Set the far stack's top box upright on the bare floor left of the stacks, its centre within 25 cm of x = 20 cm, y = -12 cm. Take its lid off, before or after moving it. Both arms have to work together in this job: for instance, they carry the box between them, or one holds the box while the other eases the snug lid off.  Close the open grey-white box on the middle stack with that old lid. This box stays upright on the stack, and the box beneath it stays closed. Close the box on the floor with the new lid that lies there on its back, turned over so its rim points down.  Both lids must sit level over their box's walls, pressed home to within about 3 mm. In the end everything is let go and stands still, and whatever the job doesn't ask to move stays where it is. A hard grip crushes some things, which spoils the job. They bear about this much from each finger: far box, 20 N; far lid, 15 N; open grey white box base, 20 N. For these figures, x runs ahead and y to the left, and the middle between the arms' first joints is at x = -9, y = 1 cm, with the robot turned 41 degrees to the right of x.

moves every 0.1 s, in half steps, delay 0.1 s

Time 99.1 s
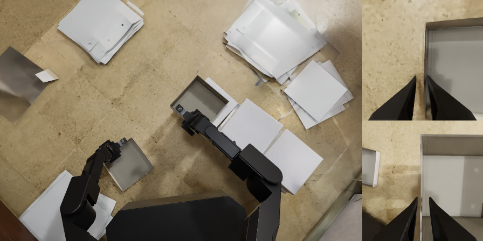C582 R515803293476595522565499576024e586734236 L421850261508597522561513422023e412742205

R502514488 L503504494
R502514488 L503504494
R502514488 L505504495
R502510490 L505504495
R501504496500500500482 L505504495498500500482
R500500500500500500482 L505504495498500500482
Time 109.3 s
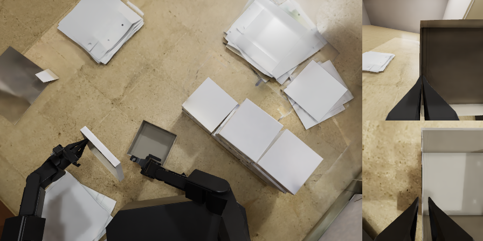C582 R465841243471595514541499591022e545758222 L412765267568517571573483434002e375719169

hold
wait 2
R509472497500500500505
R517446493500500500505
R521424495504498511525
R535424509506500513523
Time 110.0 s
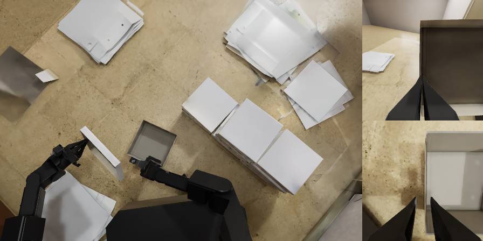C582 R466836240472595513540499591034e549757222 L412765267568517571573483434002e375719169

R535440511504500511513
R533440521507500517500 L516504513503500496500
R538436528509500522500 L533506525505498493500
R555434535511502522500 L543510535507498491500
R544456529508502513500 L539508524505500493500
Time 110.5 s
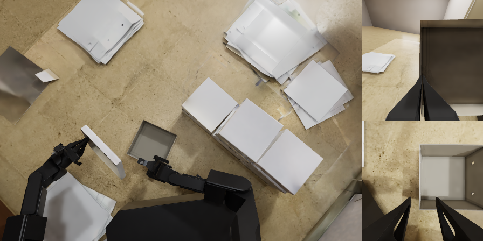C582 R475823243460590518540500592051e566756224 L415765269568514572574483434002e375720170

R537454522506500515500 L531510525503498494500
R537442524509500522500 L530508531505498495500
R550432530510502524500 L537508538507498493500
R549460524506502513500 L532510531505498495500
R544462519504502513500 L524506530505496495500
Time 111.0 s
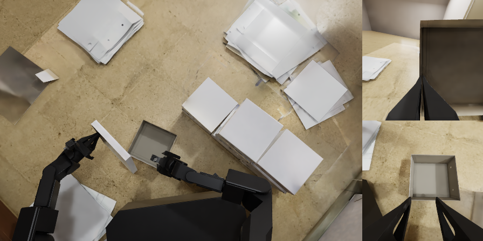C582 R485812249448582525540498591052e583752223 L426767275569506572572481433002e380727175

R540448516507500521500 L523504536507494495500
R551436522508502524500 L528508541505496495500
R553464522504504511500 L532508531503500494500
R546464519504502513500 L525506532505498495500
R540448516507500521500 L522504538507494495500
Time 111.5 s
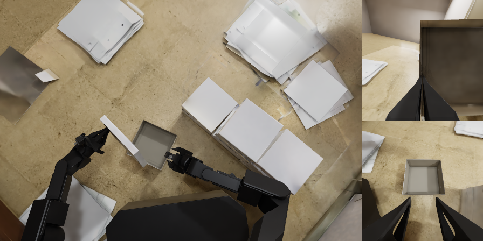C582 R495803253437572529541498591052e597746220 L433769280568499573571478434002e385732181

R553436524509502522500 L527504545507494495500
R553462524506504511500 L529498535507498497500
R545462521506504513500e546482477 L526496538507498497500
R542450517507500521500e549480473 L523492546509496495500
R553440522508502524500 L528496553509494493500
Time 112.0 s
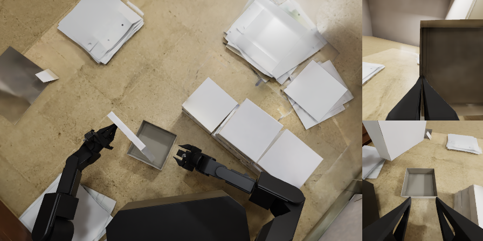C582 R502793257426559532539499592052e608742217 L440771286566493575572477434002e391737186

R553462526507506509500 L526494538507498495500
R530460527508504513500 L530496541505496495500
R507450521510498526500 L527496549507494495500
R514456528509502522500 L529496549509496495500
R506474527506504515500 L534494544507498495500
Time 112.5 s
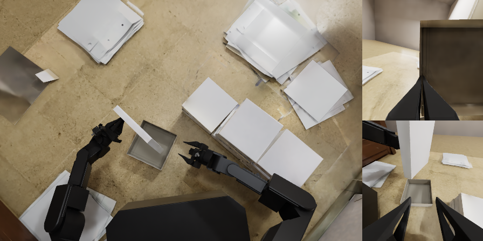C582 R507781261416541535538499592052e615738213 L448772293563485576572475435002e399741193

R498486526504504511500 L521496536504496499500
R489490521505504509500 L510496530504496501500
R485486518505502509500 L510496526
R484486512503500509500 L512492526504498499500
R491488517503502507500 L512488526
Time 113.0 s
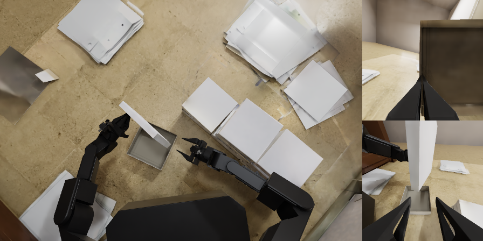C582 R505778264413532537539500592052e613739214 L453773298561481576572474436002e405743199

R491488519503504507500 L510492524
R489486517505502507500 L511492522504498501500
R488484514505500507500 L509490522
R496488514 L509492520
R500490512 L503490517
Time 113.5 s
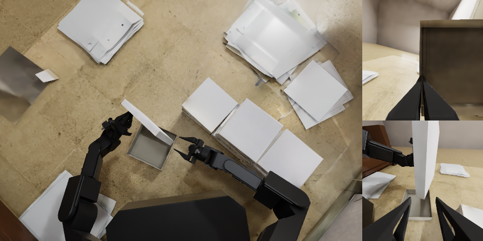C582 R502778265411527538539501592052e611741215 L456773300560479577572474436002e408743201

R502488510 L500488516
R502488510 L500488514
R502488510 L500488514
R502488510 L500488514
R503492509 L500490512
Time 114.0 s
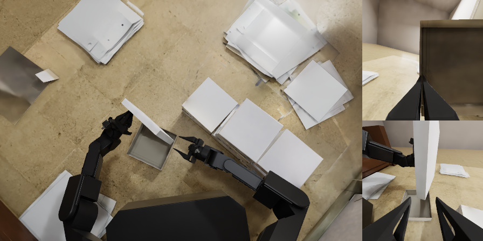C582 R502777266412527538540501592052e611741215 L455773301560479577573474436002e409743202

R501494506 L503496507
R501496504
R501496504
R501498504
hold
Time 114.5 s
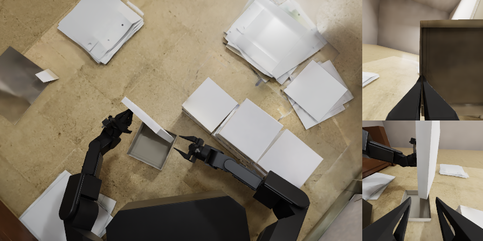C582 R502777267412526539540500592052e611741215 L456772302560478577573475436002e409742203

hold
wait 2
R487500506499500504500
R476502508
R477504507497500504500
R479502503
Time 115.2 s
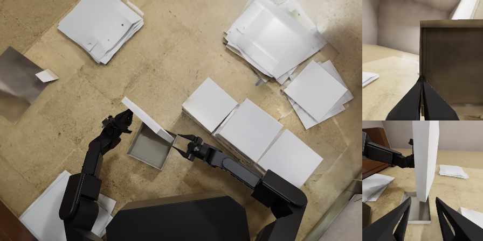C582 R500777268411525539540501592052e609741216 L456772302560478577573475436002e409742203

R485506506
R485504504
R484504502
R486508502
R486508500
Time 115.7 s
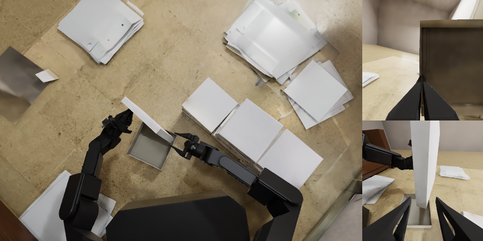C582 R497777270411524539540501592052e606743217 L456772302560478577573475436002e409742203

R486506500
R484506500
R486506500
R490504498
R495506495
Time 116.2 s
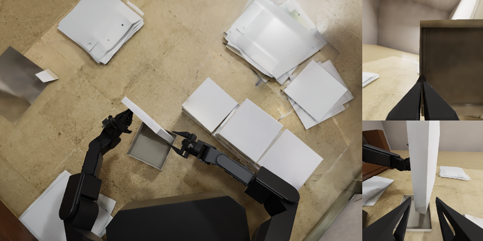C582 R495777271411523539541502591052e604744218 L456772302560478577573475436002e409742203

R497506495
R495504495
R497506495
R497504495
R497504495500498500492
R497502495500498502492
R498502498500500500483
R500502500500500500483
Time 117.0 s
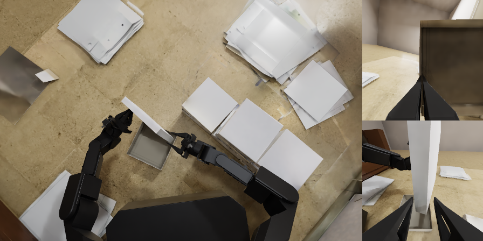C582 R495778271411523539540502592040e603744218 L456772302560478577573475436002e409742203

R499500496500500502483
R500500500500500500487
R500500498500500500489
R500500500500500500490
R500500498500500500492
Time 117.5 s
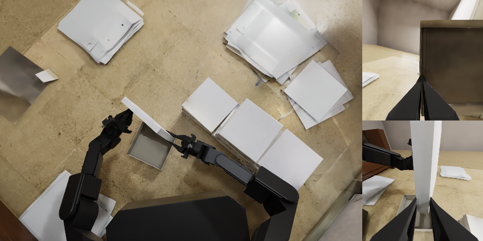C582 R494778271411524538540502592025e603744218 L456772302560478577573475436002e409742203

R500500500500500500492
hold
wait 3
L500500498500500498512
L500500498500500498512
L500502500500500500508
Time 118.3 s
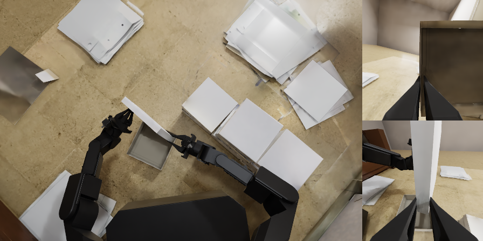C582 R494778271411524538540502592025e603744218 L456772302560478577573475436009e409742203

hold
hold
hold
hold
L500500500500500500512
L500500500500500500512
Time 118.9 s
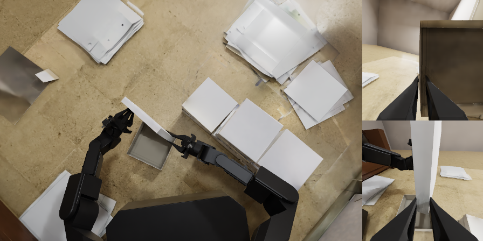C582 R494778271411524538540502592025e603744218 L456772302560478577573475436016e410742203

L500500500500500500507
hold
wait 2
L481506477500500500505
L465512454500500500505
L454520434497502504540
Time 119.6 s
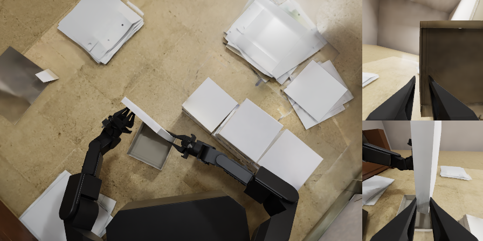C582 R494778271411524538540502592025e603744218 L455771301560477576572475436028e408742202

L451536424493504509540
L469524441495504507540
L483514443494508513537
L486518433488512522525
L485516437491510517510
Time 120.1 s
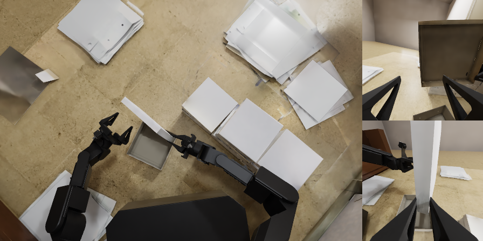C582 R494778271411524538540502592025e603744218 L446777288565488575572479434093e398742190

L478524434489510519500
L487530429484512526500
L499518439489512517500
L488518435489512517500
L486528431486512524500
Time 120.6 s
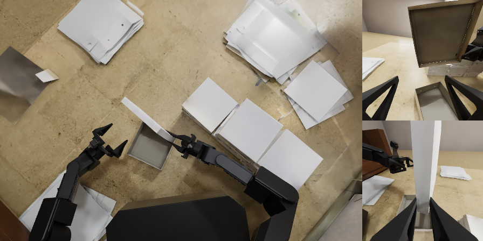C582 R494778271411524538540502592025e603744218 L440782276571509570571487431099e388736180

L491520438489510519500
L486522435489510519500
L489524429486514524500
L493518438487510516500
L485520437489510519500
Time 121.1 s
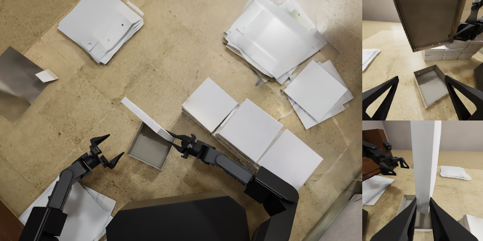C582 R494778271411524538540502592025e603744218 L436787263572531562566493426099e381730174

L487528427486512524500
L491520438487510516500
L489518440487510516500
L491520440487510518500
L495516439489510517500
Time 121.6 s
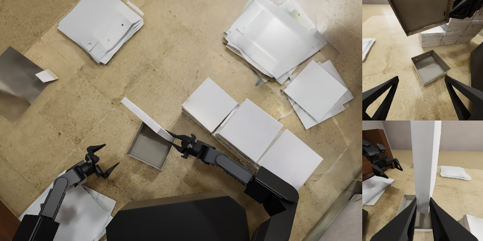C582 R494778271411524538540502592025e603744218 L431793252569550553562498422099e377724169

L495512457492506511500
L502512462493506507500
L502512462493506509500
L498512459493506509500
L496510463495506507500
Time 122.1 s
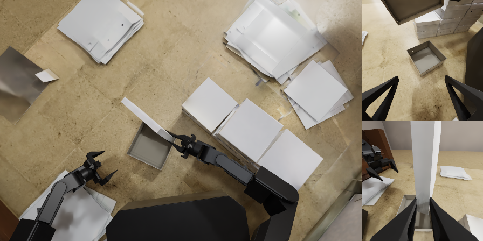C582 R494778271411524538540502592025e603744218 L429795245565560547558500419099e375721166

L499510467493504505500
L501510468493504505500
L501508468495504503500
L501508468495504505500
L501508468493504505500
